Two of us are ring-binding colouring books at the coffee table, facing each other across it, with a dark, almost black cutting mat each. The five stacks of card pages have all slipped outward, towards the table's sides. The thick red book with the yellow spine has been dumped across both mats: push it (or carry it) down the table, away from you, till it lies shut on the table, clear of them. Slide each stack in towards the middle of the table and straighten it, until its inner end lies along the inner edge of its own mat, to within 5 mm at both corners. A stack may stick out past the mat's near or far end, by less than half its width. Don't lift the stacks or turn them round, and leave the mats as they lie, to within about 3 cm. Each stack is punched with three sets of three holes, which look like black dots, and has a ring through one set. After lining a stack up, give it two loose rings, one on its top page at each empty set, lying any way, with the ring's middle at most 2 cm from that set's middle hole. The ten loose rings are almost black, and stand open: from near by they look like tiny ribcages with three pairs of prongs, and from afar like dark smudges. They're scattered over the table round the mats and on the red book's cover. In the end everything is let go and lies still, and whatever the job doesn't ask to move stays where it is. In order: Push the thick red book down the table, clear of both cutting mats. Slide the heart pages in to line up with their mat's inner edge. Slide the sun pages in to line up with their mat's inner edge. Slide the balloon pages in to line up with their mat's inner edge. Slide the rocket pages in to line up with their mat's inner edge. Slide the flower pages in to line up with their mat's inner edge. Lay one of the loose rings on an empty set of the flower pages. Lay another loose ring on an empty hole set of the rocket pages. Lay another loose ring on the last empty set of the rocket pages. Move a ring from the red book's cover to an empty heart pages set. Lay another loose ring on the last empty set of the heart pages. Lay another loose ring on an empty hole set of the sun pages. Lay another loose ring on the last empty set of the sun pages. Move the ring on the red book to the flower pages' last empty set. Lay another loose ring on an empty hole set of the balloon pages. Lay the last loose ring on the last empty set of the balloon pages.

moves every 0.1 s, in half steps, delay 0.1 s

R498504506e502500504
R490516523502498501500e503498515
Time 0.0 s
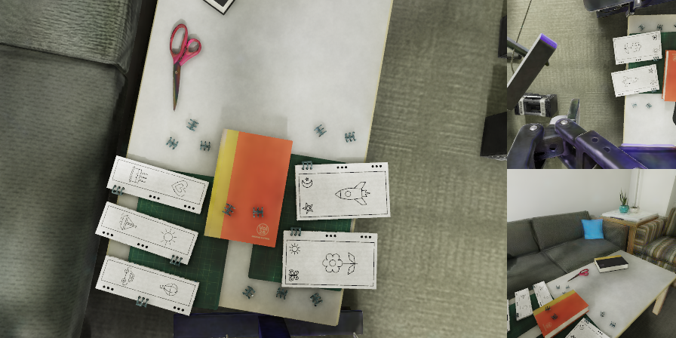C586 R577563211510599486403513520088e526487110

R479536548503494503500e506494536
R468558570503492505500e507492556
R458576585503490505500e510494572
R446590596505490507500e512498584
R434606604506490508500e510502596
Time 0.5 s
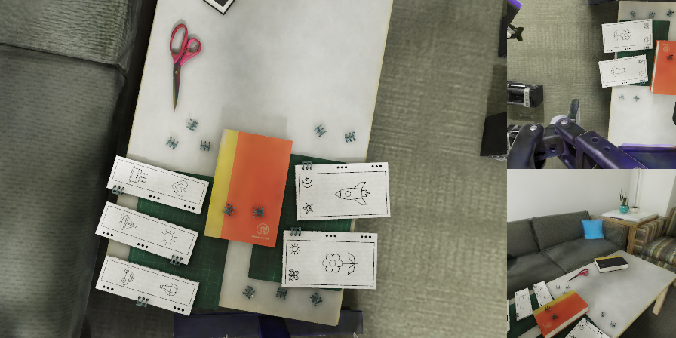C586 R569577227508599489401509514088e527486122

R424624603506490511500e508510607
R414642600506490511500e506518616
R403654591508492512500e502528620
R397666577508494512500e498540622
R395674560507498514500e492552623
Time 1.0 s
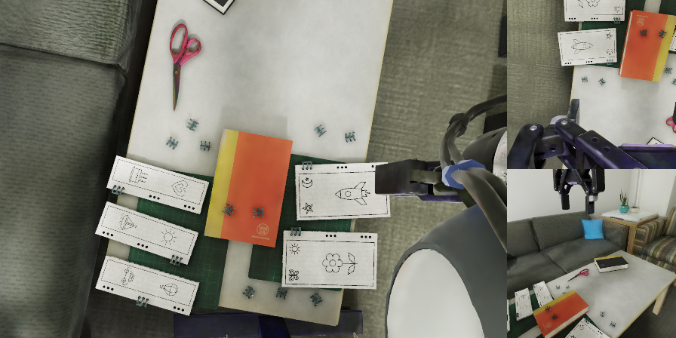C586 R549609250500600495400500505088e529489148

R391684541506500511500e486564623
R397686522505502510500e482576616
R402684497505504507500e477586607
R410678478505506507500e473594598
R420672458505508504500e471600586
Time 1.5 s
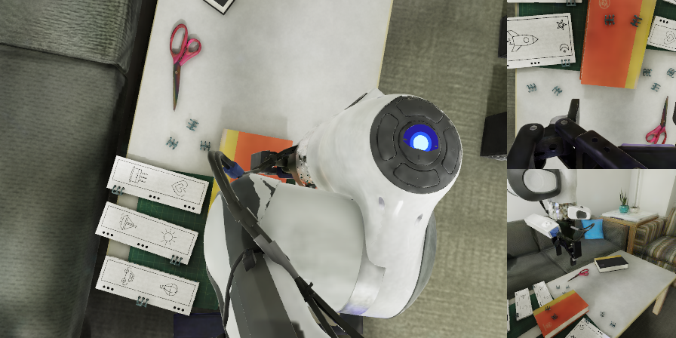C586 R518663256490599499401490506088e524510181

R434662438503508500500e470602575
R445650426503508497500e468604562
R458634417501508496500e468602549
R471618411501508493500e470598538
R479600414501508493500e472590529
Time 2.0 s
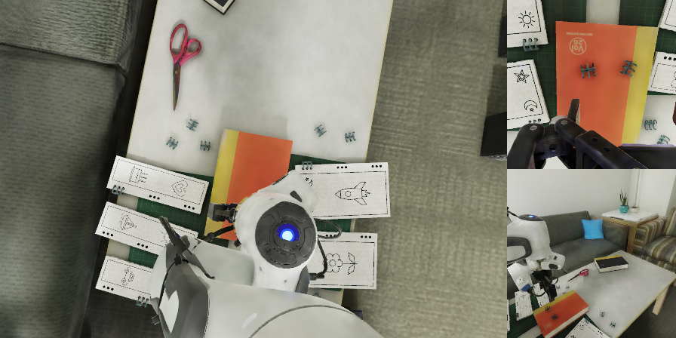C586 R503704236492600500401492514088e516537199

R487584417501506493500e477582520
R495566427499504492500e478570513
R498550441501502493500e481554507
R498532456501502493500e483538504
R498518475e492522501
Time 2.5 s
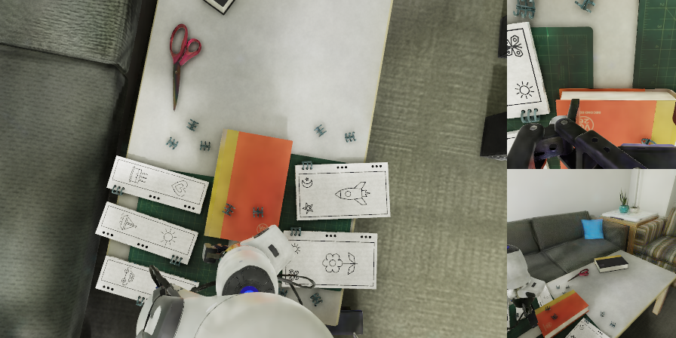C586 R501723215499600500402499518088e511555203

R500504494e499506502
R499500504
hold
hold
hold
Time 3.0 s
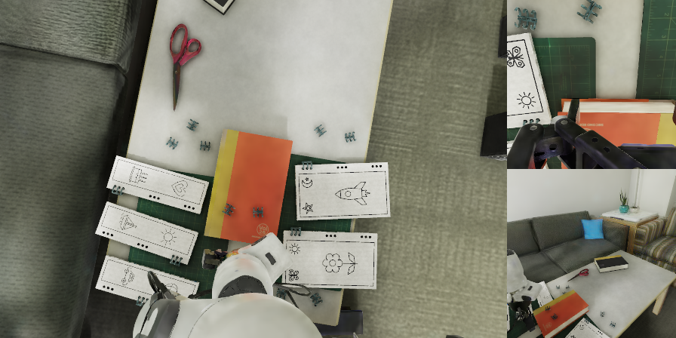C586 R501724214500600500402500518088e510559204

R499530502500500500484
R500558503500500500484
R502556504500500500487
R500544506
R498534509
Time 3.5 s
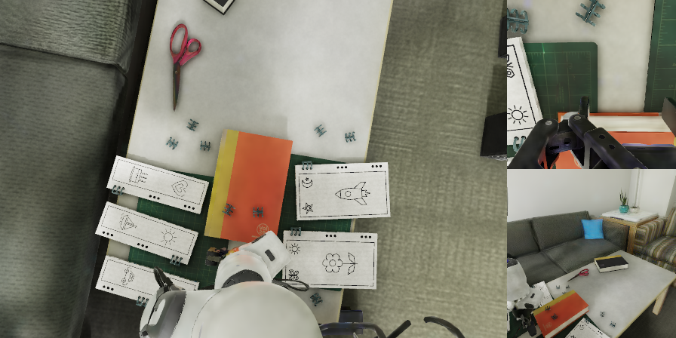C586 R502733213500600500402500518072e510567204

R500532516
R506524524
R502504531
R502498531
R506498526
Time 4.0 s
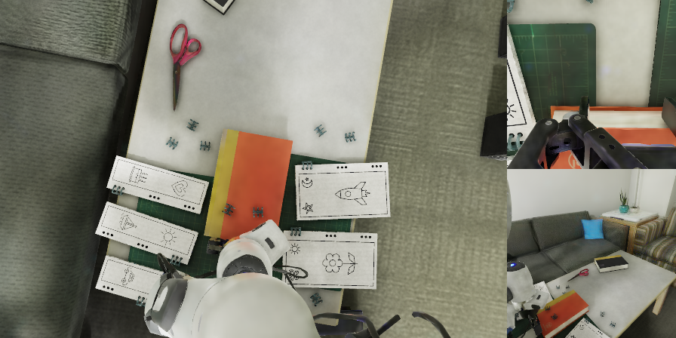C586 R502738218499600499402500518072e509571204

R507498538
R507498543
R506496542
R507496541
R509496539
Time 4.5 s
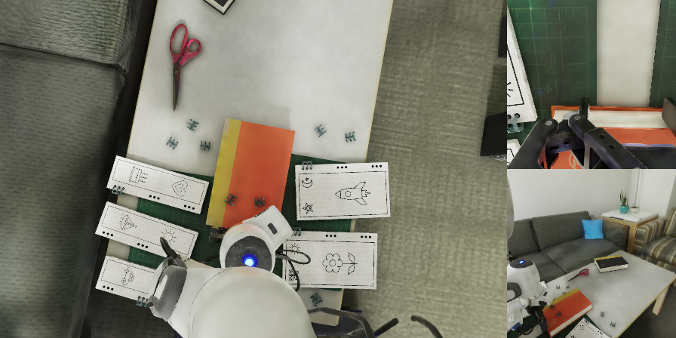C586 R503738224500600499402500518072e507570203

R507498541
R507498541
R506496539
R506496539
R507496541
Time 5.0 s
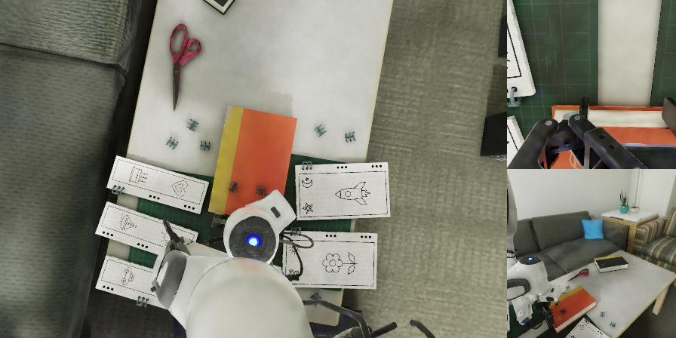C586 R504738231500600499402500518072e506570203

R507496541
R507496541
R506498539
R506498539
R506500539
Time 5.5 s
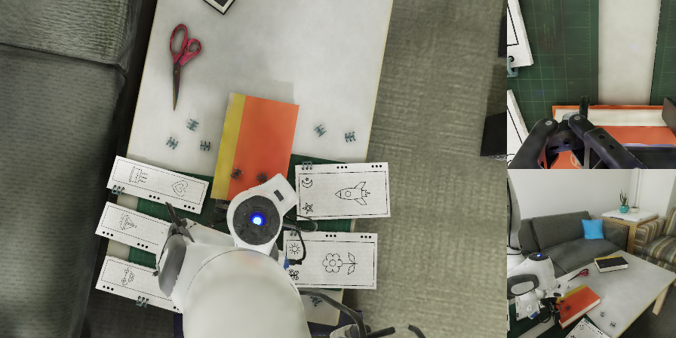C586 R506737239500600499402500518072e505570203

R507500541
R507500541
R507500541
R507500538
R507500538
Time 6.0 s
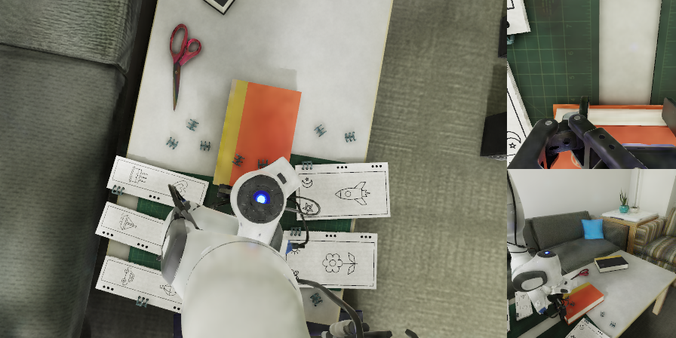C586 R507737247500600499402500518072e505572203

R506500539
R506500539
R506502539
R506502539
R506500539
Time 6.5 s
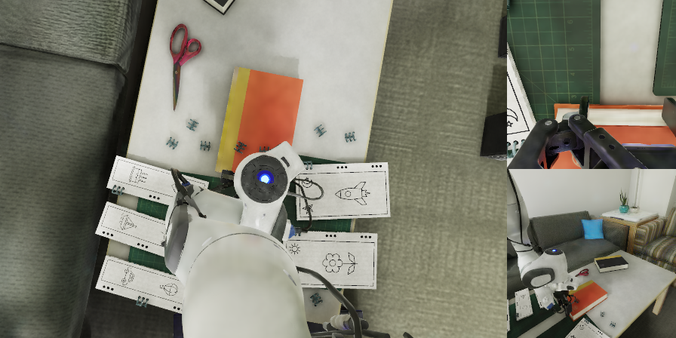C586 R509737254500600499402500518072e504574203

R504498538
R504500538
R504500538
R506500539
R504498538
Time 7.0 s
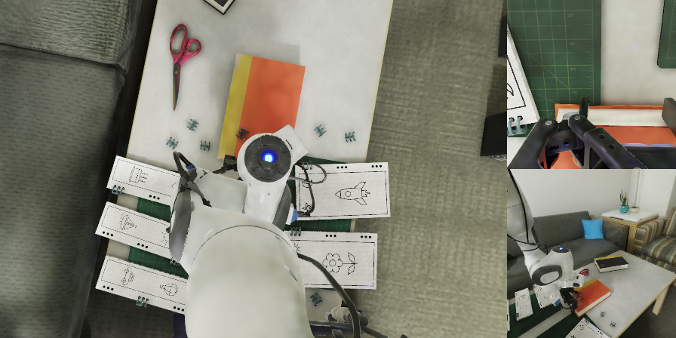C586 R510737261500600499402500518072e505577202

R506500536
R506500536
R504500538
R503500527
R503500524
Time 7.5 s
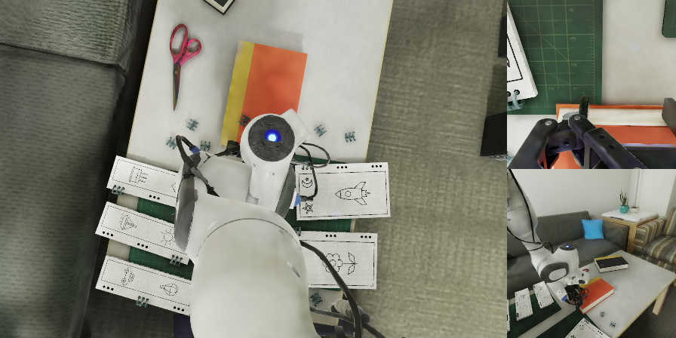C586 R511737268500600499402500518072e506580202

R502500523
R502498528
R502498523
R503500518
R503500518
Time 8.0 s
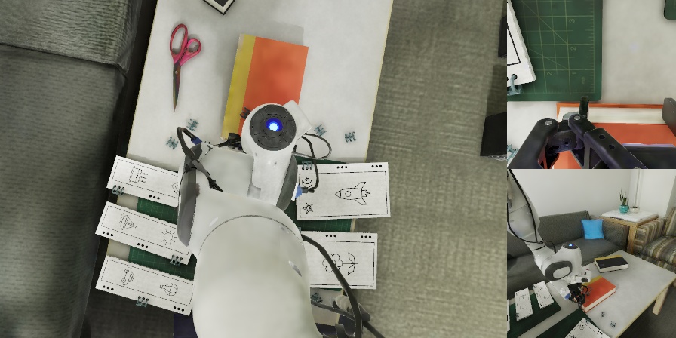C586 R512737272500600499402500518072e506582202

R503500521
R502500523
R501500517
R499500510e510502501
R499498507
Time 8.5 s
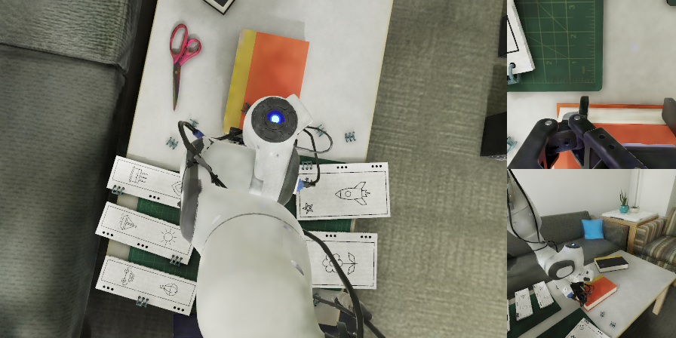C586 R513737275500600499402500518072e507584202

R499498507
R498498506
R498498506
R499498504
R499498504
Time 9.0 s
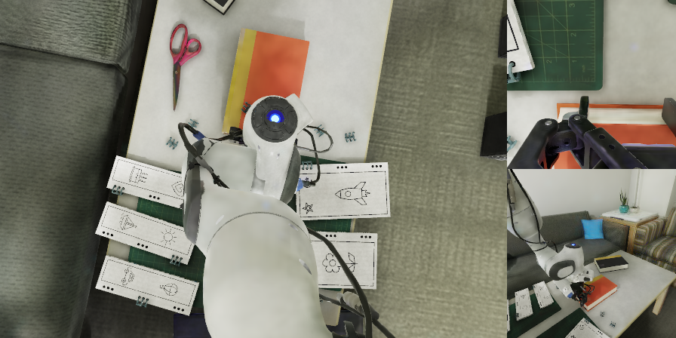C586 R513737275500600499402500518072e508583202

hold
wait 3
R498482487
R494464476
R497428476
R499406483
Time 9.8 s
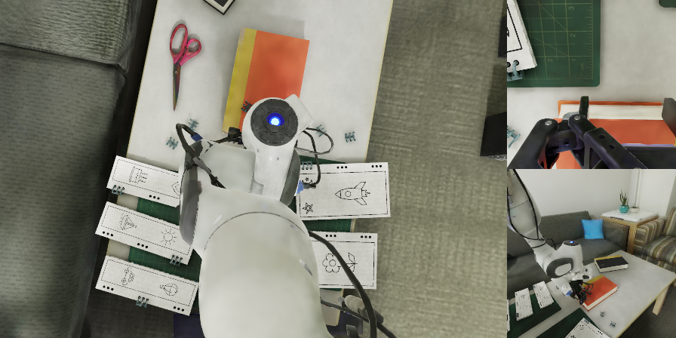C586 R512732274500600501402500518072e507578203

R503438490
R503484487
R503520490
R502514494
hold
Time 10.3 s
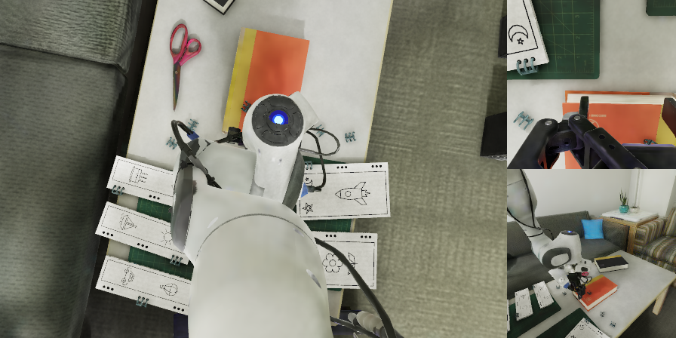C586 R512722273500600500402500518072e506566203

R501498496
R501502496
hold
hold
R493502499e497500500
R467504498e489502498
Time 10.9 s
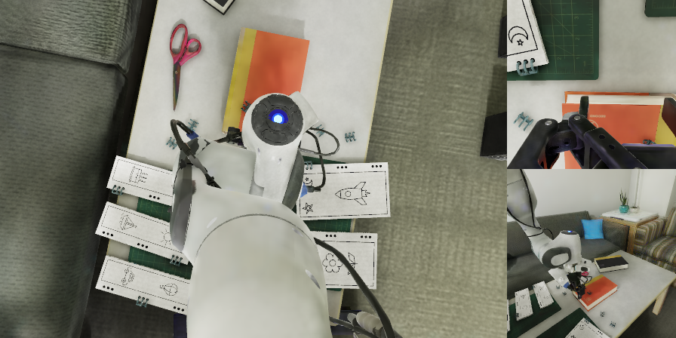C586 R512722273500600500402500518072e505566203

R433504495500502500500e474504493
R402506492e461508490
R381508488500504500500e454510486
R367510480e451512484
R358508472498504499500e449512480
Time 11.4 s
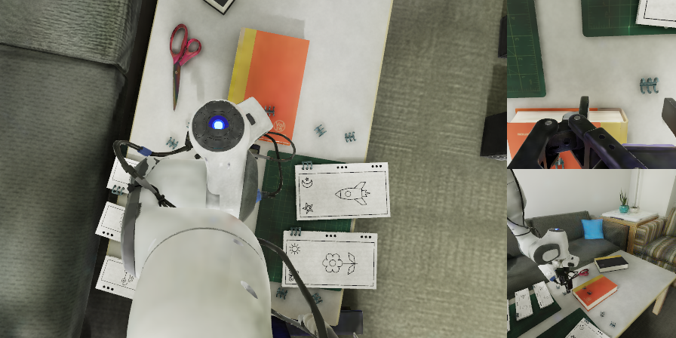C586 R492723270499600499402499520072e498567201

R354506461498506499500e446510477
R356504455501506498500e446510474
R365506452501506498500e450510473
R377506450e457512473
R393504453500504500500e463510476
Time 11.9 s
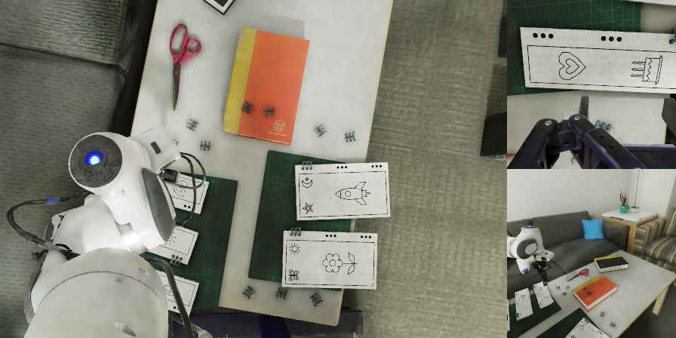C586 R450724257500600499403500525072e483569194

R415502458502506501500e470506480
R438502468e479506485
R465502483e489506491
R489502498e500504500
R500500506
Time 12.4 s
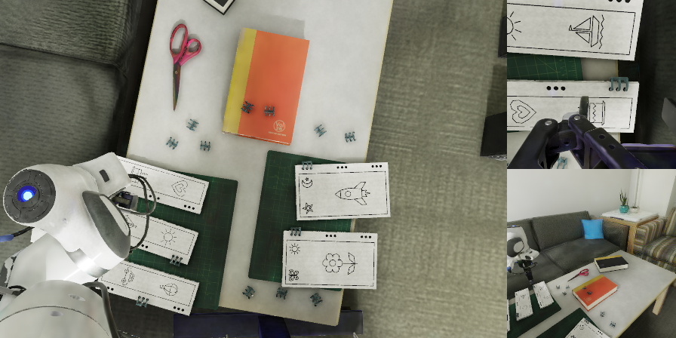C586 R433724248500600500404500528072e476571189

hold
hold
hold
hold
hold
hold
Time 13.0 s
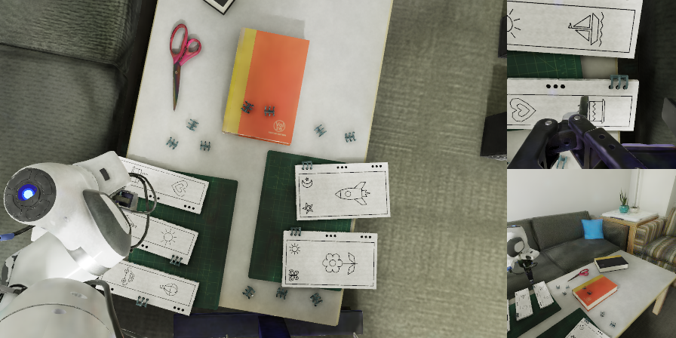C586 R433724249499600500404500528072e476571189

hold
hold
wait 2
R498522499501500498470
R498540499501500498470
R498548499501500498473
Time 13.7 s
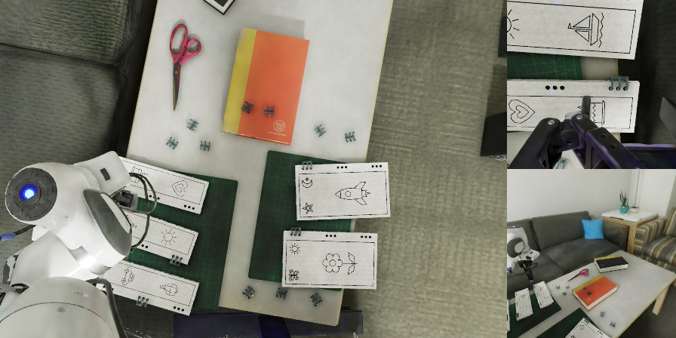C586 R433725249500600500404500528069e476572189

R500534503500500500483
R498520506500500500492
R499516502
R497516500
R500510500
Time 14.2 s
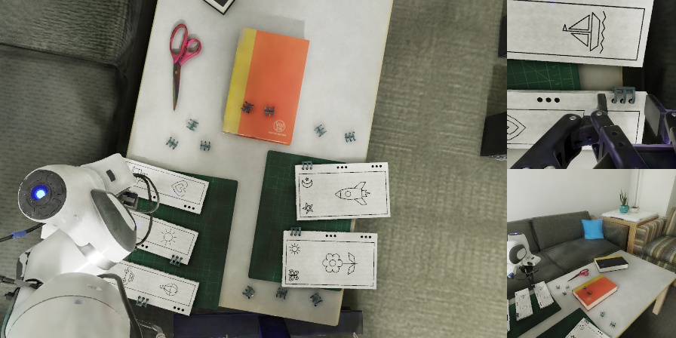C586 R433735248500600500404500528042e477582188

R499508502
R500512500
R500516500
R499514502
R499504502
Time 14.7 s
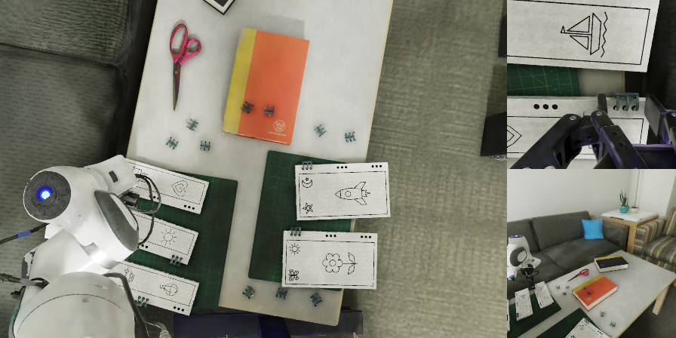C586 R433738248500600500404500528042e477585187

hold
hold
hold
R500498500500500500466
R500498500500500500466
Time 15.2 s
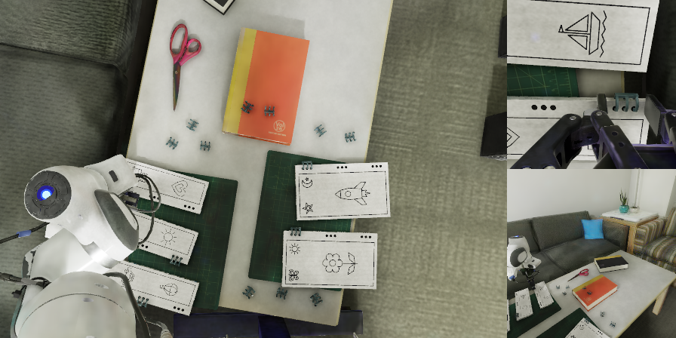C586 R432739249500600500404500528040e477586187

R501498498500500500469
R501500498500500500479
R500500500500500500485
R500500500500500500486
R514500496500496500486
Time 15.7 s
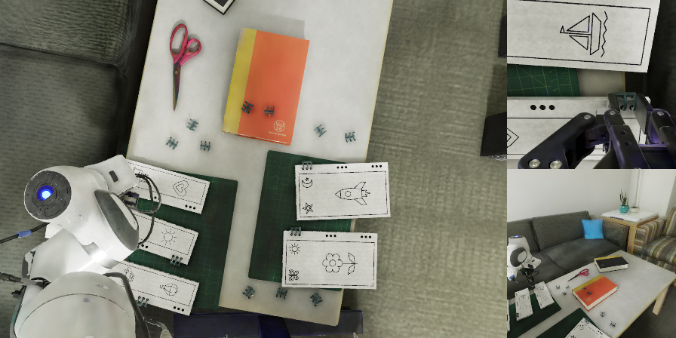C586 R433738248500600500404500528022e477586188

R528500492500494500490
R538500490502494501490
R537500487500494500490
R533500486500494500490
R533500486500494500490
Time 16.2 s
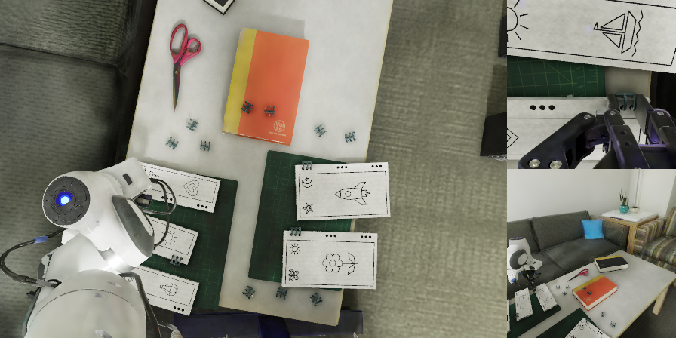C586 R440738247500600500403500523022e479582189

R519500493
R519500493499496502490
R518500492
R523500491499496502490
R514500493
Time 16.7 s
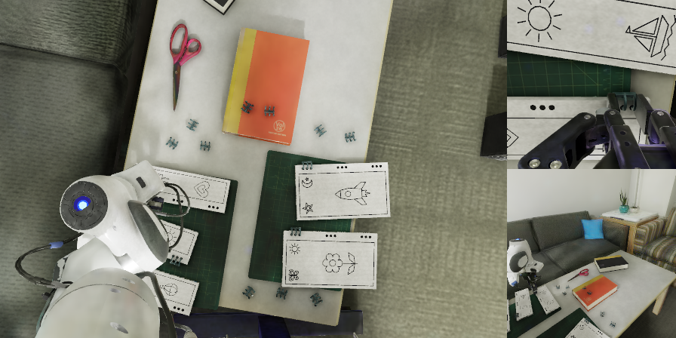C586 R446738245500600500402500519022e481579191

R508500494
R508500494500498500490
R514500493500496500490
R515500495
R515500495500498500490
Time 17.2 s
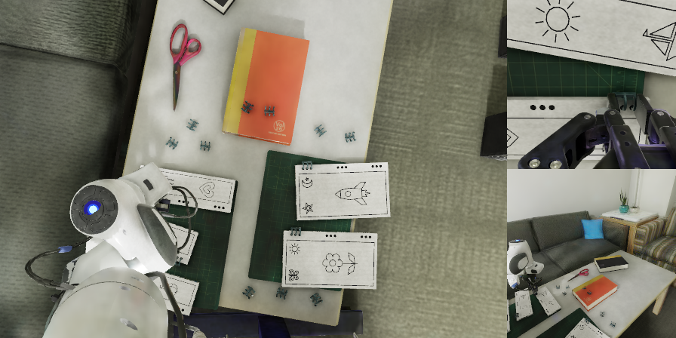C586 R449738244500600500401500517022e482578192

R508500497
R503500497
hold
hold
R501498498498500499520
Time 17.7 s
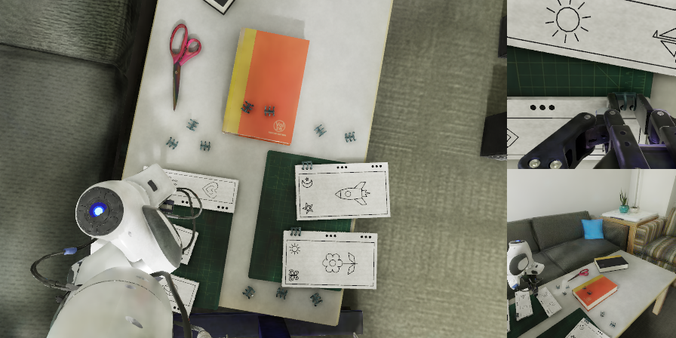C586 R450738243500600500401500516022e482577193

R500498500498500499520
R493474499500490500519
R486450498500482500511
R481456491500472500500
R479478490498464499500
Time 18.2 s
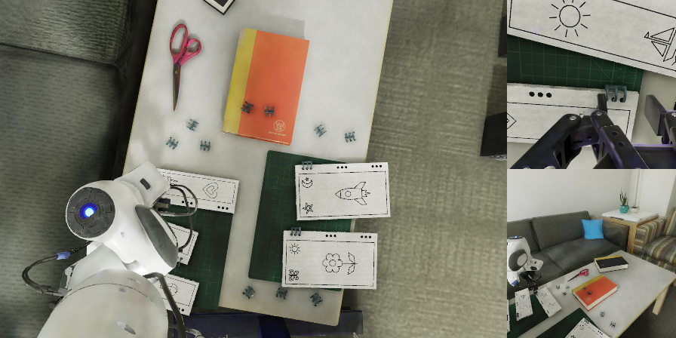C586 R448732243500600500400500506042e482573193

R475502489500462500500
R468502494500462500500
R461498496500462500500
R460500492500464500500
R462504491500464500500
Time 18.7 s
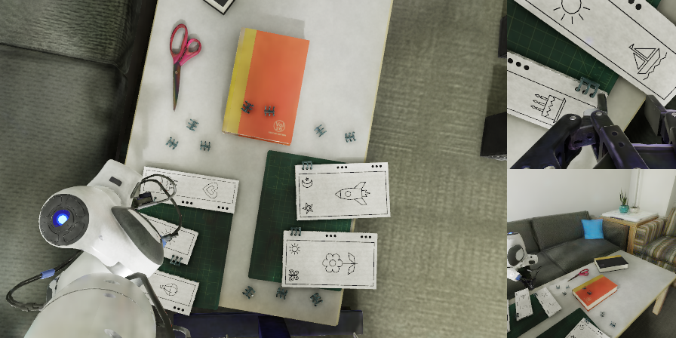C586 R441730241500600500404500473042e481570193

R467506493500462500500
R469504497498462499500
R467504495498462499500
R467502495500462500500
R467504495499462502500
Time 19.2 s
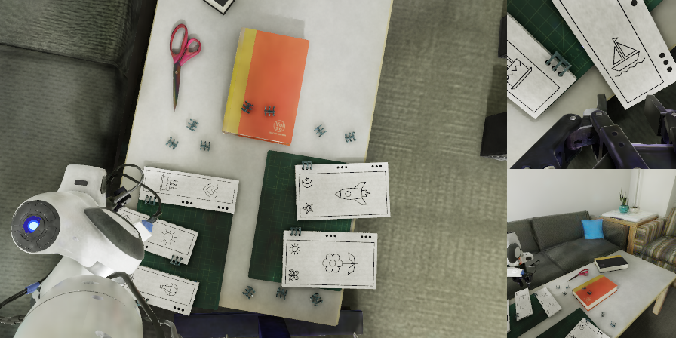C586 R431730238500600500422500438042e480573192

R468504494499462502500
R467504495500464500500
R481504497500480500500
R483504496498482499500
R483504498500476500500
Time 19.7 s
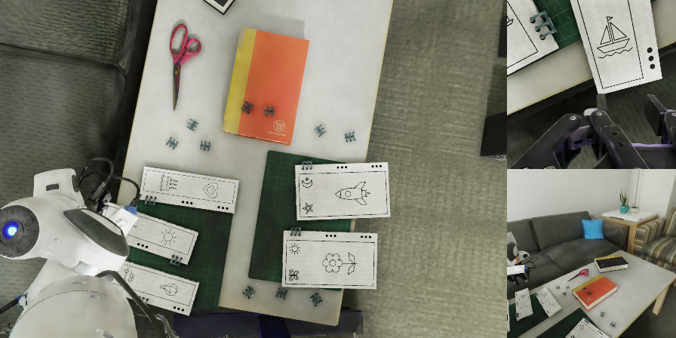C586 R424730237500600500443500418042e480576191

R477502496500478500500
R489504498500488500500
R491504498498490499500
R489502498500484500500
R484502497500484500500
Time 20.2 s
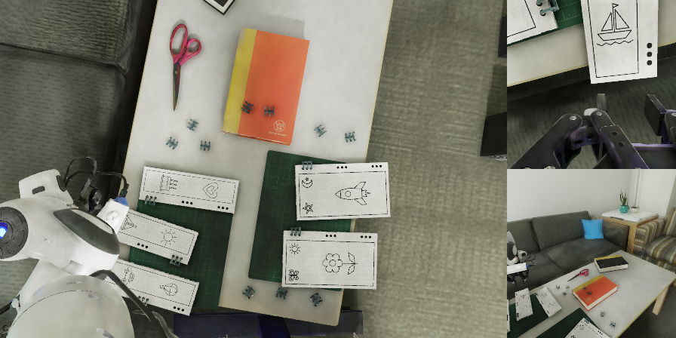C586 R421730236500600500457500410042e480577191

R486504498500484500500
R489504498498486499500
R493504499500492500500
hold
hold
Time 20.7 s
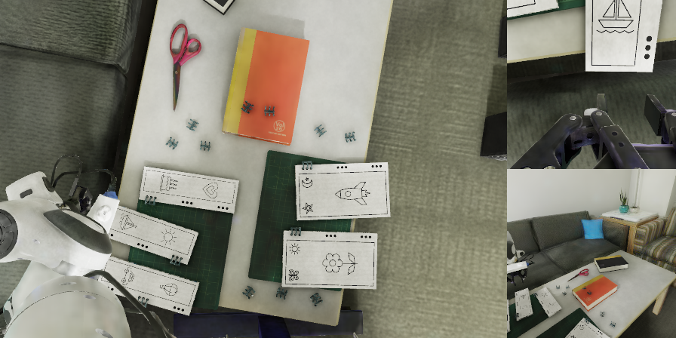C586 R418730235500600500467500405042e479579191

hold
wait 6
R499526502500502500508
R500550503500502500508
R500558503500500500506
R497544503
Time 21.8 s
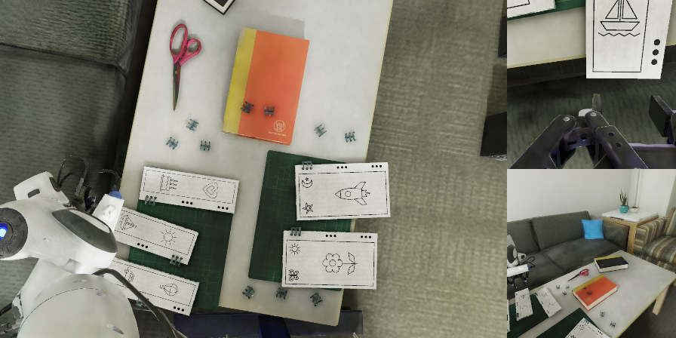C586 R418737235500600500467500406050e480585190

R503516503
R510506498
R518500492
R520496489498498499500
R524494481498492499500
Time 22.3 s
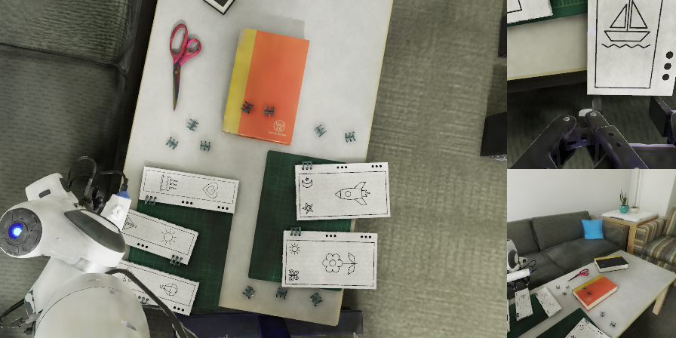C586 R420742235500600500467500405050e480591188

R527494478500488500500
R531496476499488502500
R534498476500488500500
R531496479500488500500e496474505
R530496478500488500500
